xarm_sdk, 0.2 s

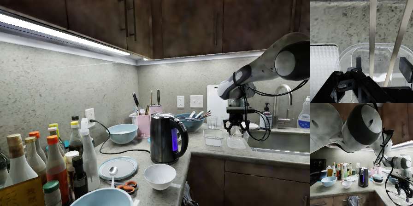R 586 -420 75, -9 8 -99, 83 56 -3, 62. Camera 173 464 419, 80 -58 -15, -59 -81 -4
arm.set_servo_cartesian([586.2, -420.3, 75.4, -178.4, -6.9, 123.9])
arm.set_gripper_position(602)

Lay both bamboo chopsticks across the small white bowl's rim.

arm.set_servo_cartesian([593.1, -423.8, 69.6, -179.7, -6.1, 124.6])
arm.set_gripper_position(214)
